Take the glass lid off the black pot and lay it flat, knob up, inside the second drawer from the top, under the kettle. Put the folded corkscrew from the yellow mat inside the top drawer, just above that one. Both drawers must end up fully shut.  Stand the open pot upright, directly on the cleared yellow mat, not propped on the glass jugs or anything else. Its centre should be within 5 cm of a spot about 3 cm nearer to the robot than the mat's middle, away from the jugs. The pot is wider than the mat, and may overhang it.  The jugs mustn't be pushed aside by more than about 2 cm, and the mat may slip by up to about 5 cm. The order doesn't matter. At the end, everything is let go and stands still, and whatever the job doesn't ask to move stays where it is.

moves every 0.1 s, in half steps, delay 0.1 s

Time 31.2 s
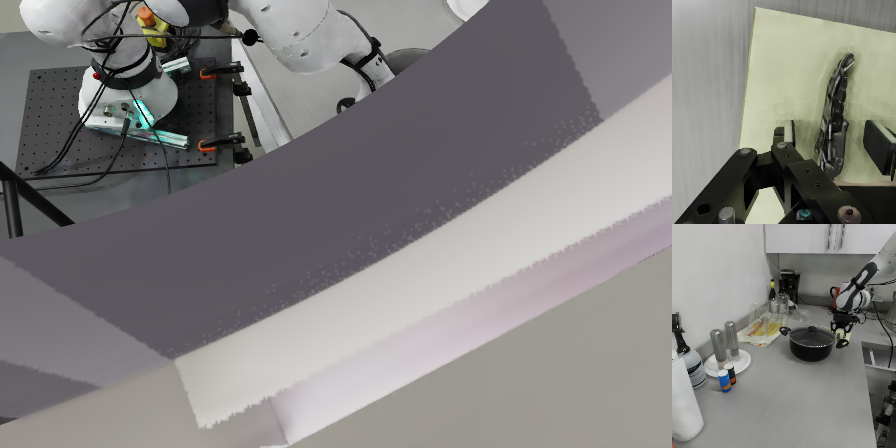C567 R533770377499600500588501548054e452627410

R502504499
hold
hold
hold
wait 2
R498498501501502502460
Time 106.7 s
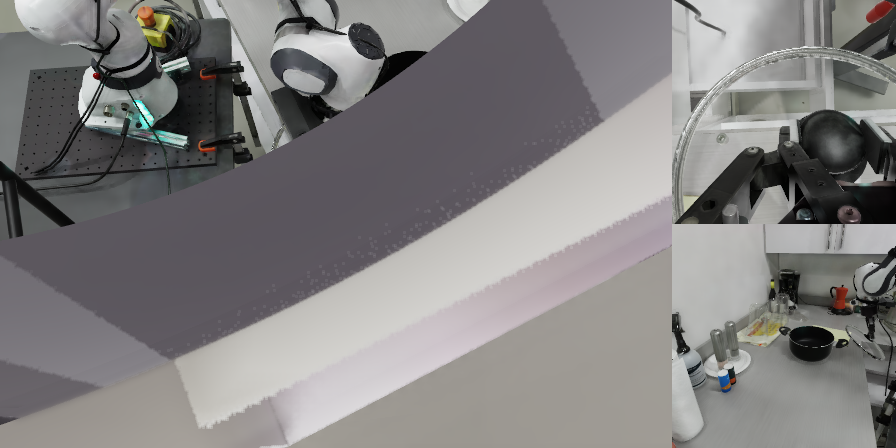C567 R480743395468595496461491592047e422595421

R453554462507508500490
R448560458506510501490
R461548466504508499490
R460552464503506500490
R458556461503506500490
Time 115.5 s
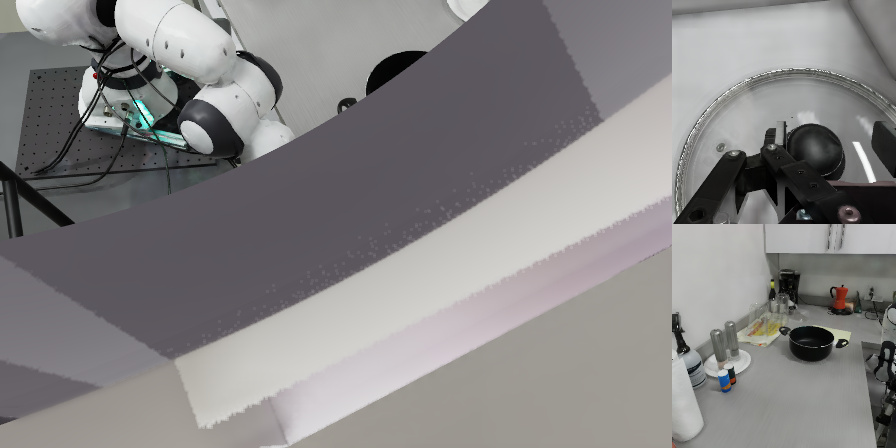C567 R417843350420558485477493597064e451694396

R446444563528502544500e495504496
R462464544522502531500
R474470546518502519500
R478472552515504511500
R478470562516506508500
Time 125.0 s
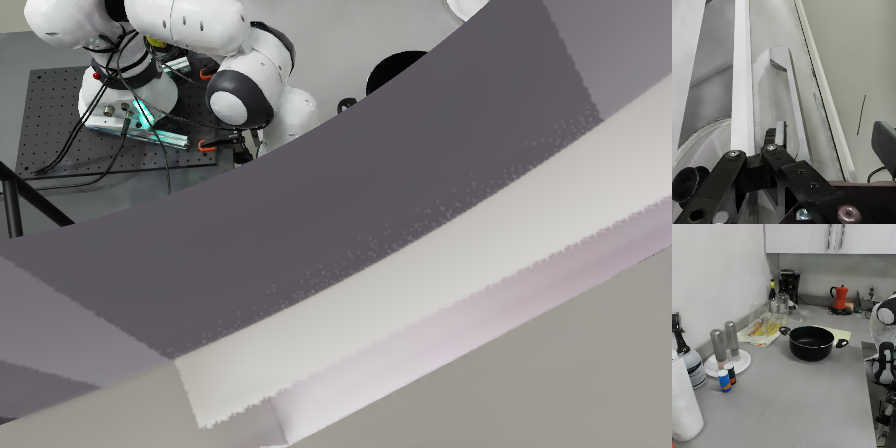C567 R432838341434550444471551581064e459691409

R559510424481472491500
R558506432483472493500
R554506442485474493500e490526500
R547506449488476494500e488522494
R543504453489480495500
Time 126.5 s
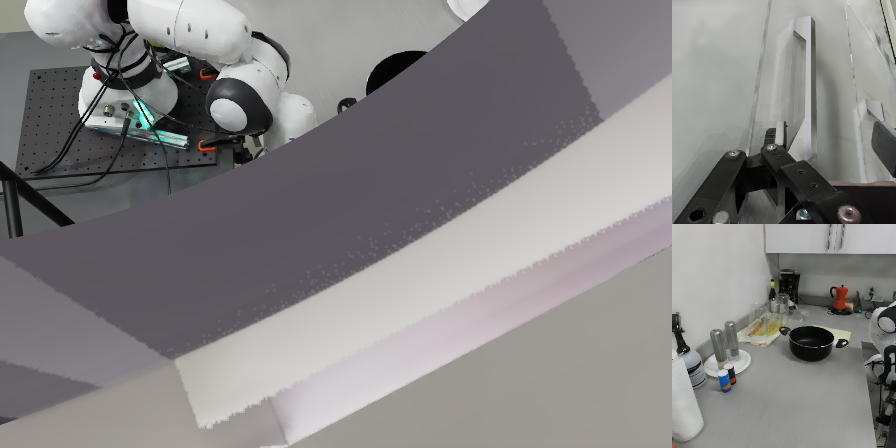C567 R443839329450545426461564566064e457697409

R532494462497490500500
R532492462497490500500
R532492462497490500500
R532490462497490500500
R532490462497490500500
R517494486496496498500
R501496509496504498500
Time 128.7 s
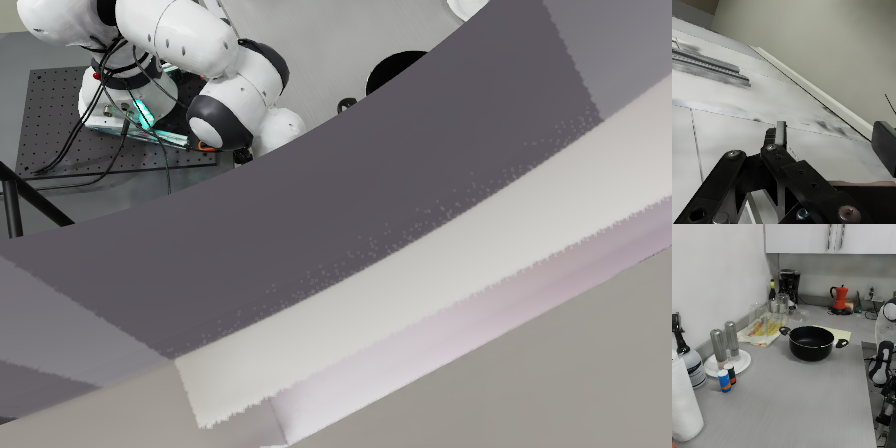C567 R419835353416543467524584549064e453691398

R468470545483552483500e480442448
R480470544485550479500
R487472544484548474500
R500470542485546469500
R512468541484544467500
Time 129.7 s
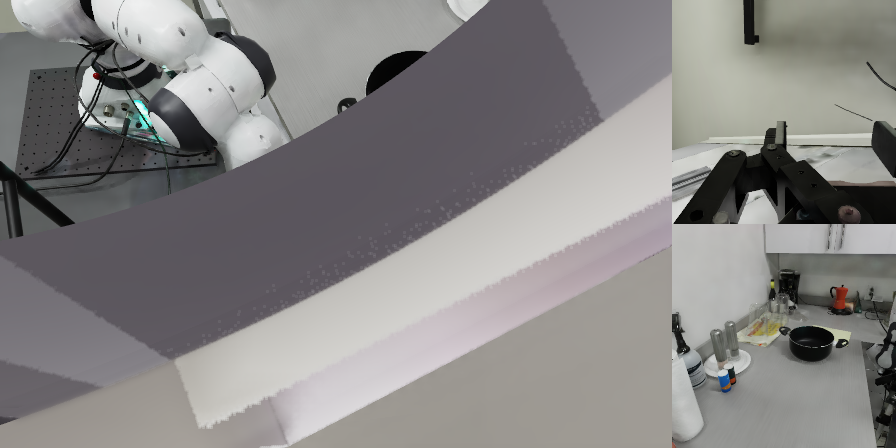C567 R427829363430572497571570507064e448669385

R570458516491502467500
R572454512490496465500
R570454512490494468500
R573432517489484466500
R577412519486476466500
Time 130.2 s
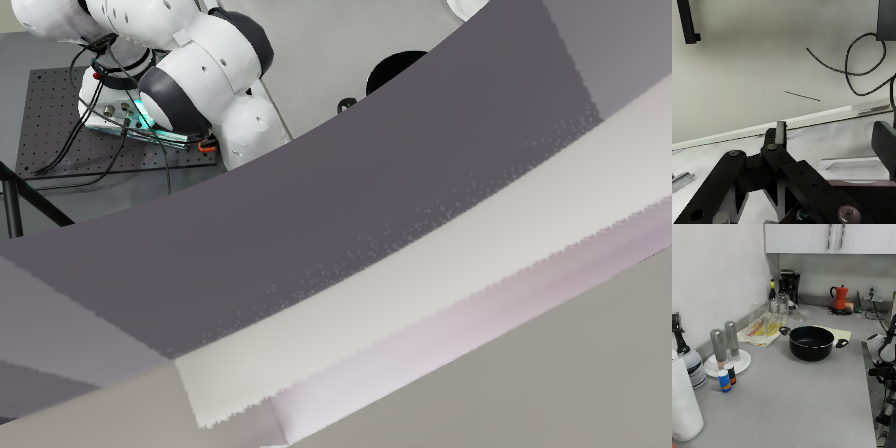C567 R443824364448585493585552503064e450656389

R567386526486464470500e539380597
R554366535485456476500e541370620
R536352543487450485500
R520346549487448489500
R511346554491448494500
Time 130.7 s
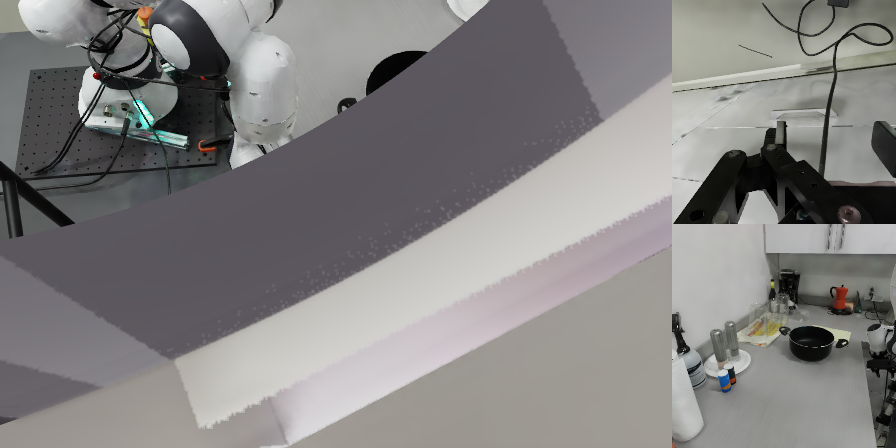C567 R456805368467591473589539522064e454639404

R508346553494448495500
R516350554498452497500
R525352556498454497500
R538356557500456497500e412368562
R544358555502456499500
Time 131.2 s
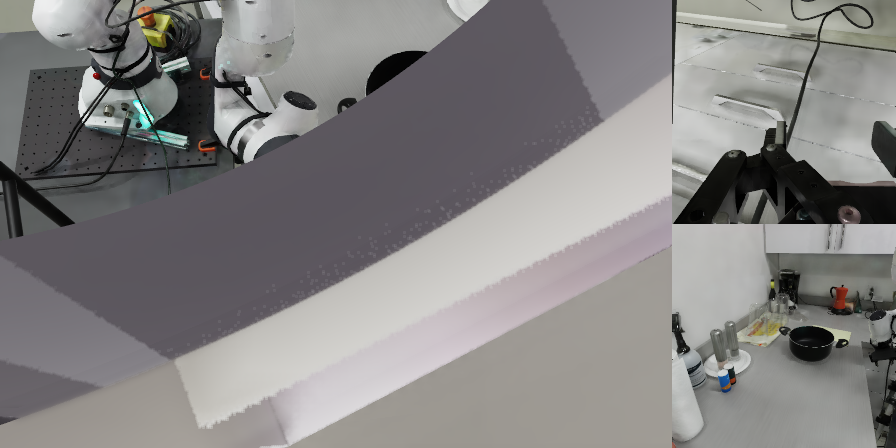C567 R463781377480590462581537546064e450618422

R554360555504458502500
R559364556507462503500
R568370558508464504500
R574374560510466503500
R580382561511468505500
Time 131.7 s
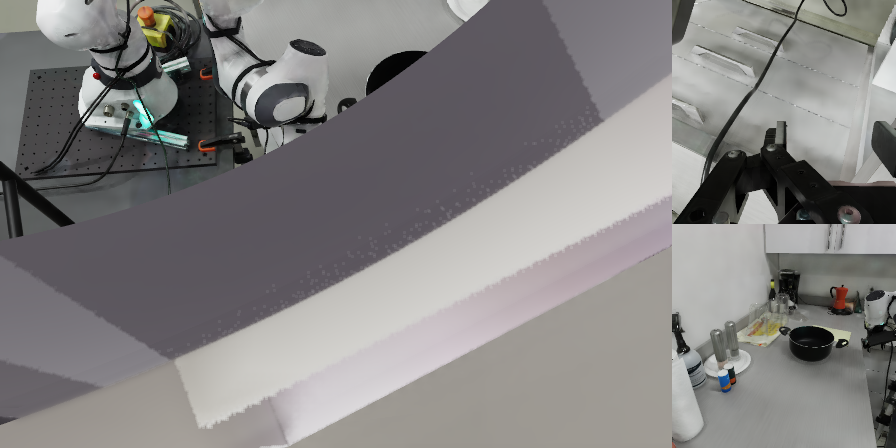C567 R479759387490592461570534563064e434601428

R586388559513470505500
R577406551515472504500
R575424540514474502500
R569438532512476504500
R550458519511480505500
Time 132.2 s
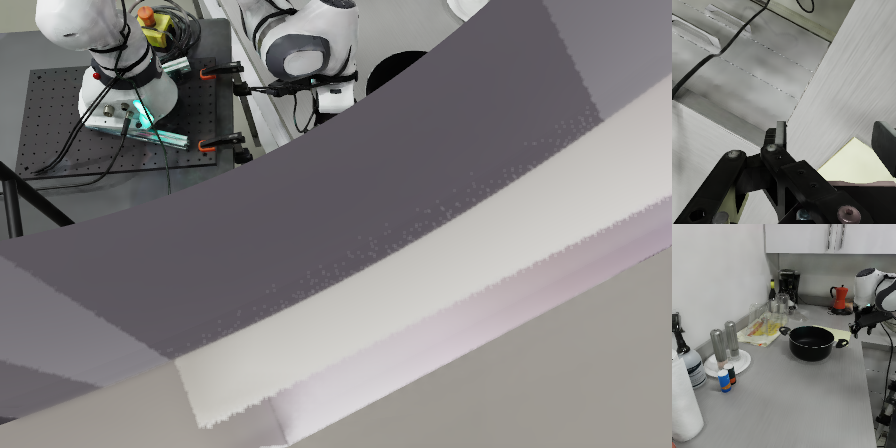C567 R496742398496595468561528574064e423594431

R554464521511480505500
R562466525515480504500
R572464530517478503500
R562472522512480504500
R566478524515480504500
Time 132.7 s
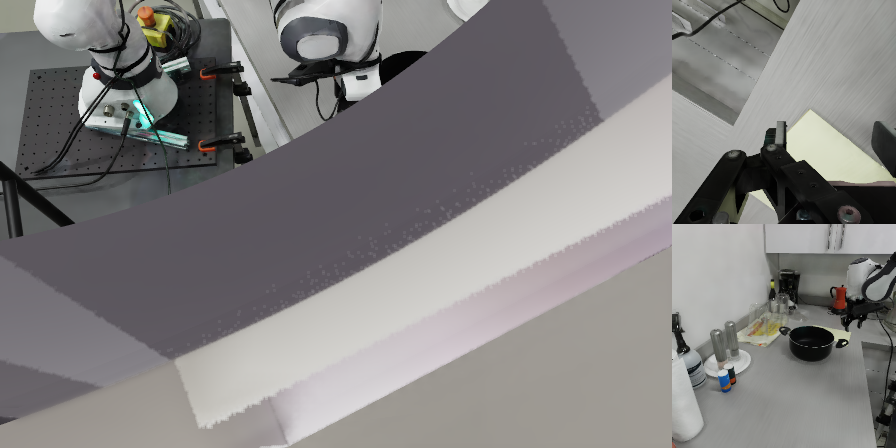C567 R508735403499597476554521581064e423594432

R573486527518480505500
R582490530521478505500
R564498518515482504500
R560504516515482504500
R556508514515484504500
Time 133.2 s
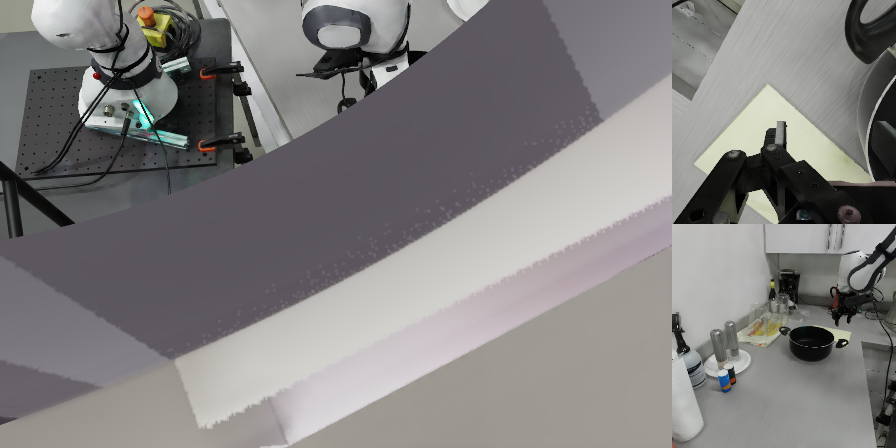C567 R519731409500599486548512587064e426596432

R556508517517484503500
R552506515514484502500
R545508512514486502500
R539508509511486502500
R532508507510488503500
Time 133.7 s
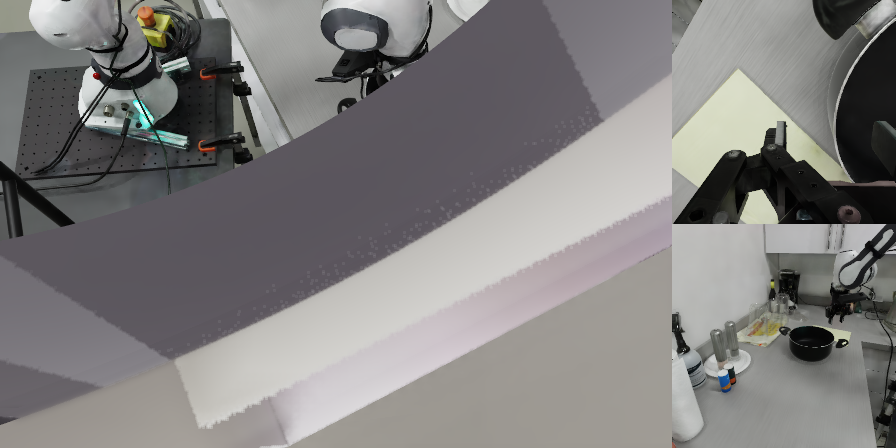C567 R527732412501600494543505590064e431598430

R528508505510488503500
R526508506510490503500
R526508506508490501500
R526508506508490501500
R520508503507490503500
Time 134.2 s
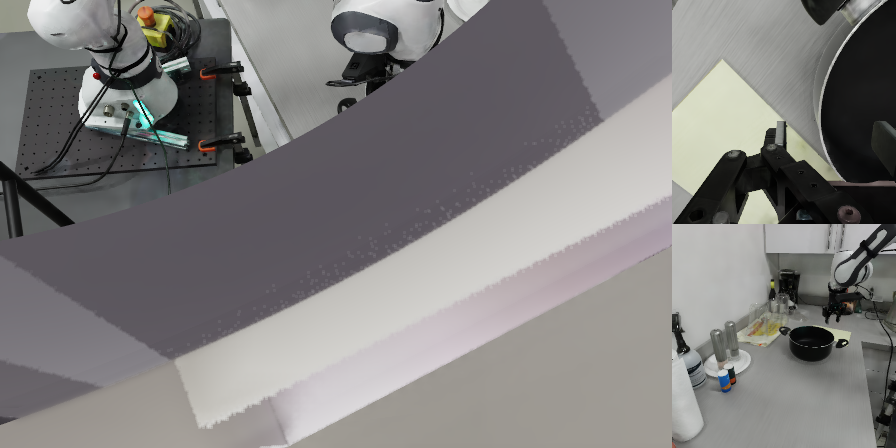C567 R531732413501600498541501591064e433600429

R514506502504492502500
R510506500504492502500
R507504500504492502500
R504504499504492502500
R504504499503492500500
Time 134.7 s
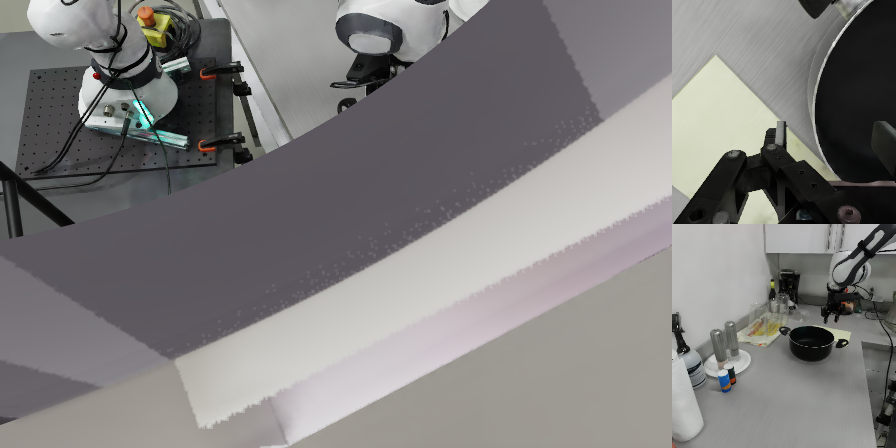C567 R532732414501600500540500592064e435601428

R504504499
R503504500
hold
hold
hold
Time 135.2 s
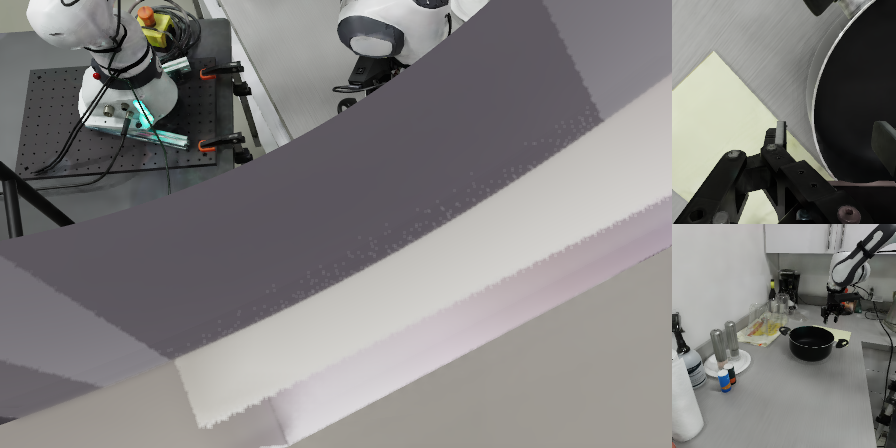C567 R533733414500600501537499593064e436602428

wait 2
R499528498
R499556498
R500558500
R503568498
R505564497
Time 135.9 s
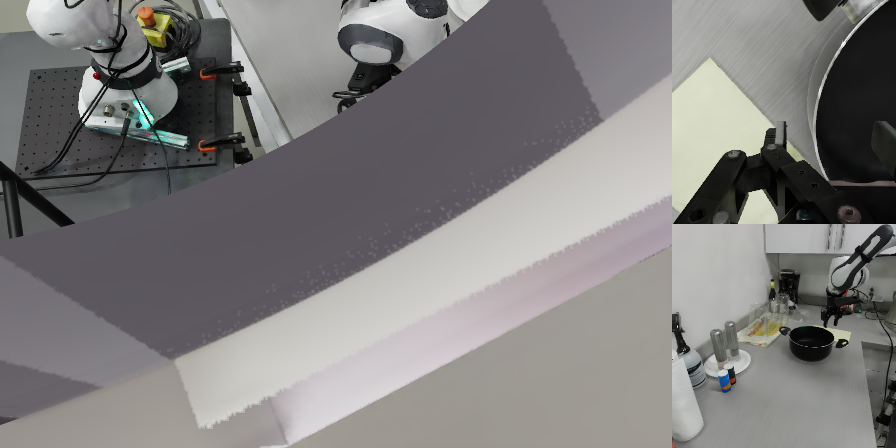C567 R532740414499600502537499593064e438604427

R508552494
R508546494
R510538493
R510534493
R509528491
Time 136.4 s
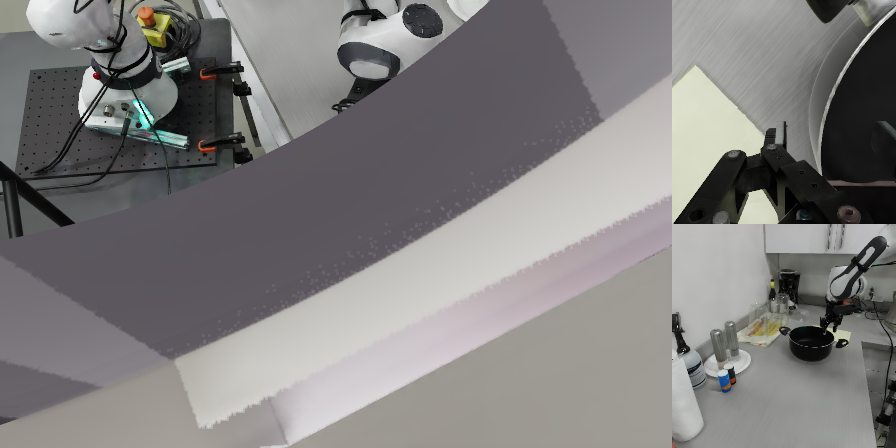C567 R532749415499600502537498593064e443608426

R509524491
R507522490
R507522490495500496500
R507522490495500496500
R507520490493500497500
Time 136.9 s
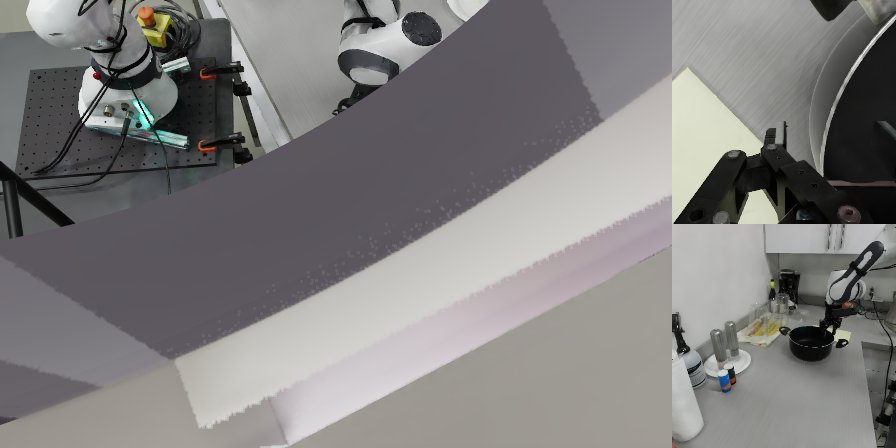C567 R532752415499600503537498593064e445610425

R507514490493500497500
R506508488493500497500
R506504488495500496500
R506504488495500496500
R505504489495500496500
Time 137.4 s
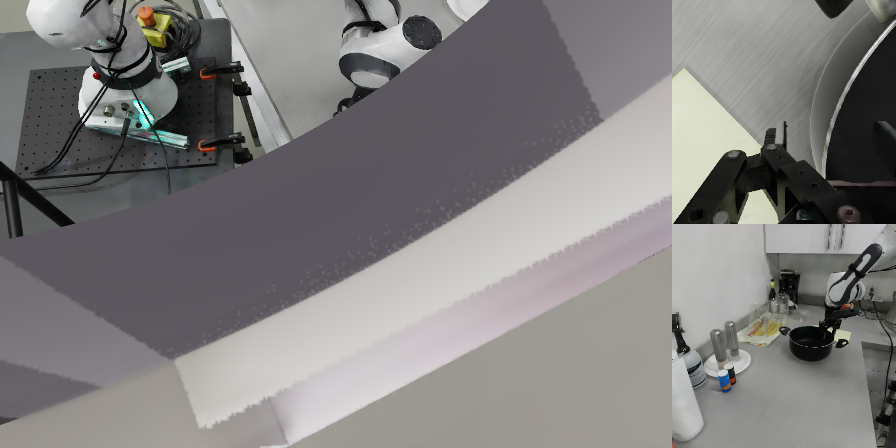C567 R533754415499600503537498593064e446612425

R504504492495502496500
R502502496
hold
hold
R497500502
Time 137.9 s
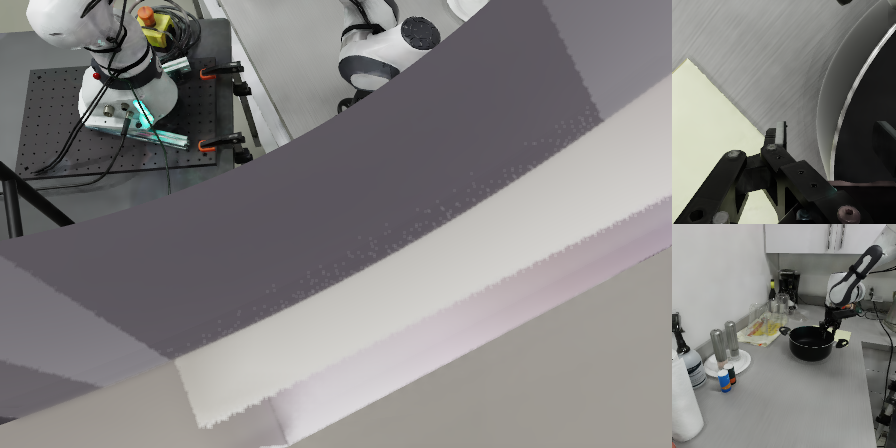C567 R533754413500600501537499593064e446612425

R495500503
R495500503
R496498501
R497498500
R497496500
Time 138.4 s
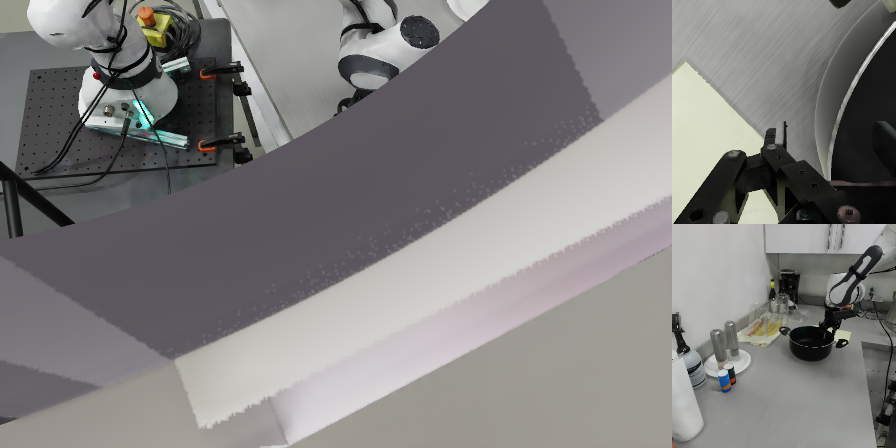C567 R533754414500600500538499593064e446612425

R497496500
R498496501
R498496501
R498496501
R498496501
R498496501
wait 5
R500500500501500502460
R500500500500500500460
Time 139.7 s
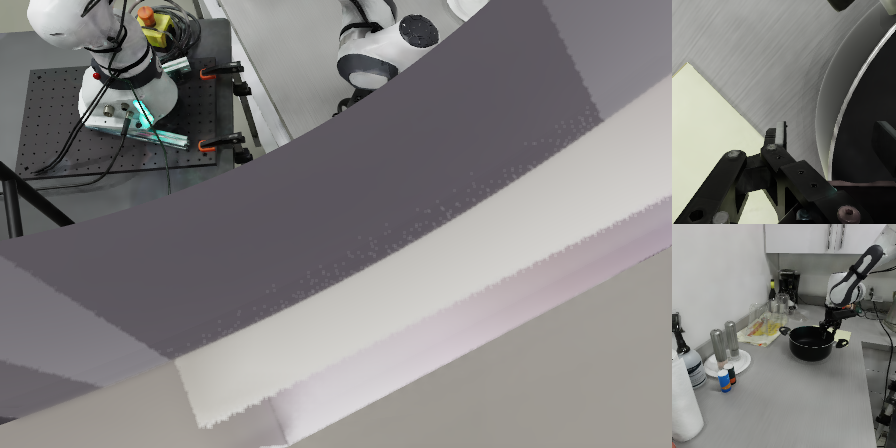C567 R533754414501600500538499593061e446611425

R500500500500500500460
R500500500500500500460
R500500500500500500460
R500500500500500500468
R500500500500500500477
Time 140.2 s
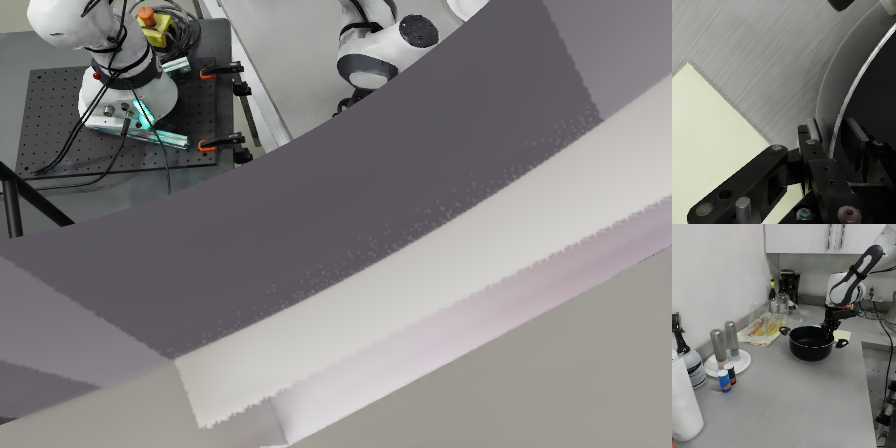C567 R533754414501600500538499593013e446611425

R500500500500500500486
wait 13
R500492500
R500482500
R500468500
R500454500
R500434500
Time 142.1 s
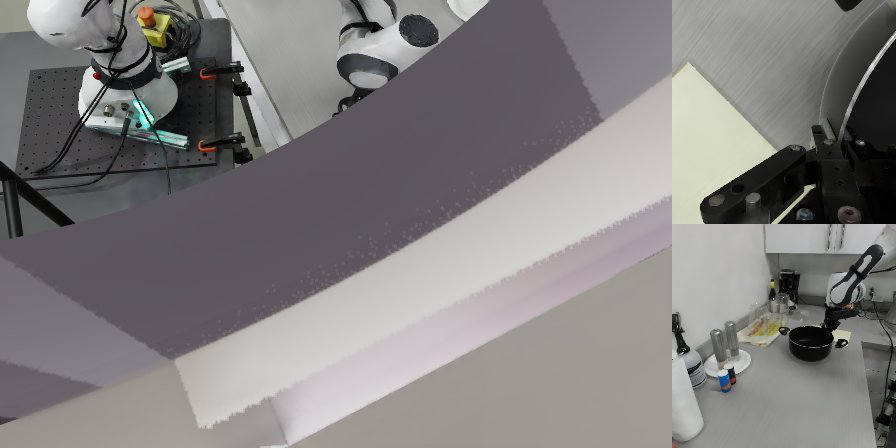C567 R533754414500600500537500593004e445611425

R502416499
R505422497
R503438498
R503456498
R502470499
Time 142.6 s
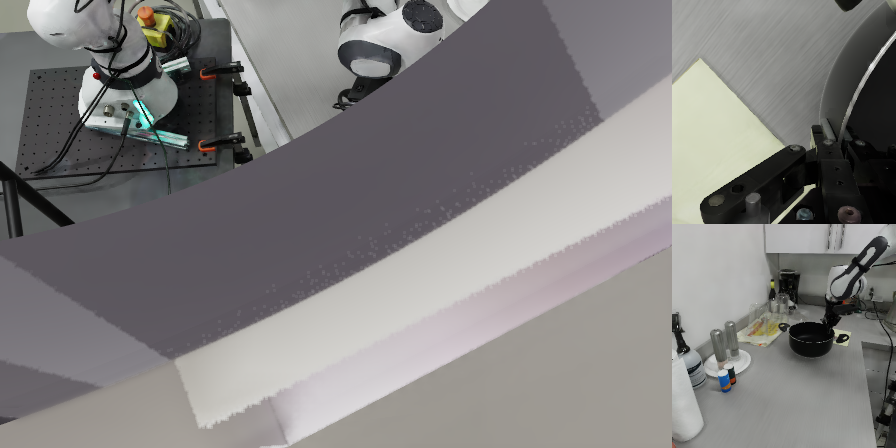C567 R533746414500600500537500593004e442607426

R503476498
R505474497
R505474497
R506478498
R503488500
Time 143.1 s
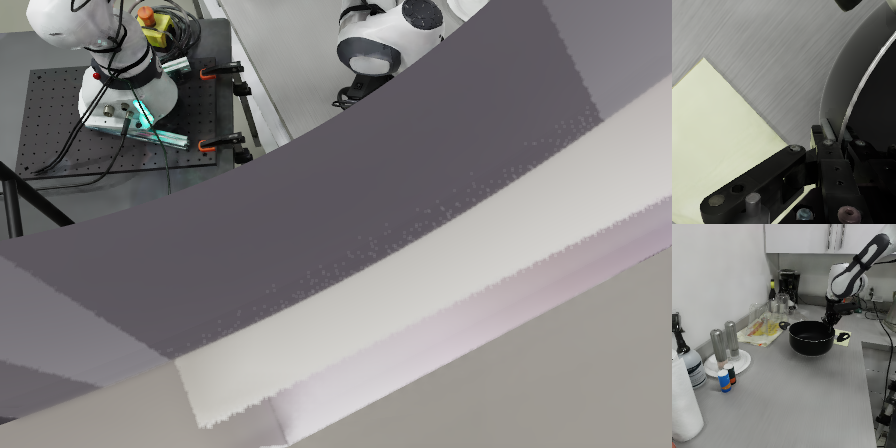C567 R533743413500600500537500593004e440606426

R502496503
R501504504
R500506503
R501506502
R503506500
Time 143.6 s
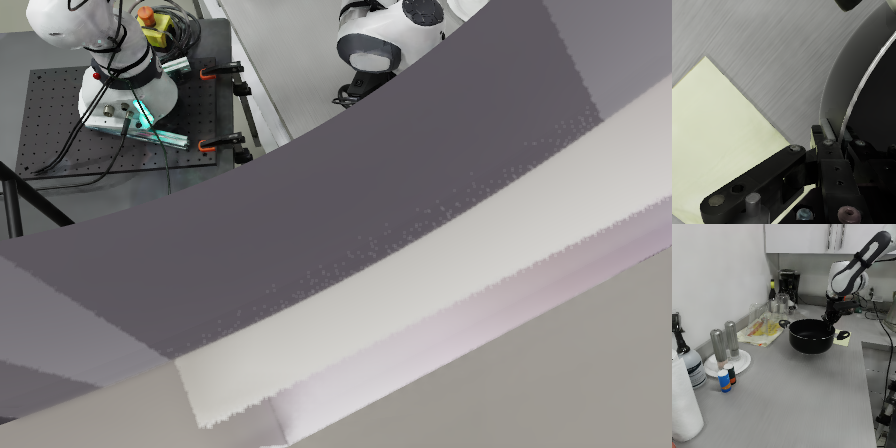C567 R533742414500600500538500593004e439605426

R503504500
R503504500
R502502479
R500498458
R496494429
R497490409
R498488413
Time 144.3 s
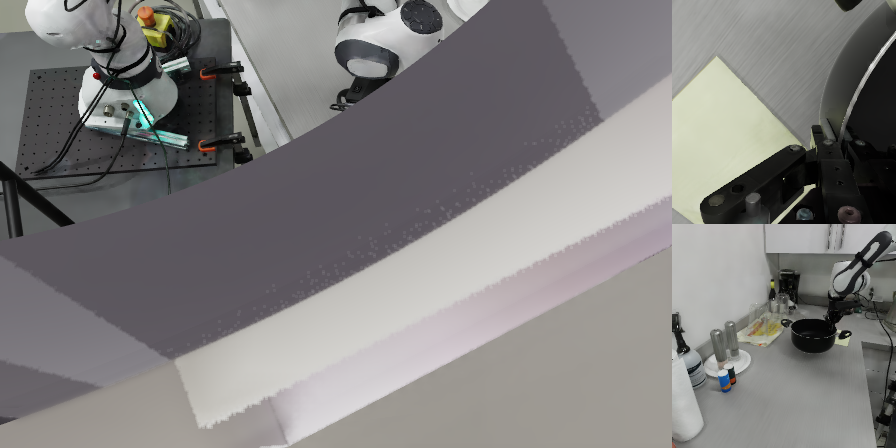C567 R531742407501600500539499592004e439606424

R501488411
R501488411
R504488409
R505490403
R507494399501498502495
